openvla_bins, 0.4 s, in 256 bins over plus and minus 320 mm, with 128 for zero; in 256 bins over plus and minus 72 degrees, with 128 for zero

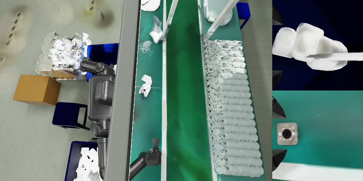R 155 544 1234, 0 28 96, 100 3 -1, 61. L -296 -243 1824, 27 -20 94, 77 64 -8, 88. Camera 1792, 0 -28 -96

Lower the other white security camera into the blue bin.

128 128 128 128 128 128 169 132 120 113 135 137 134 238
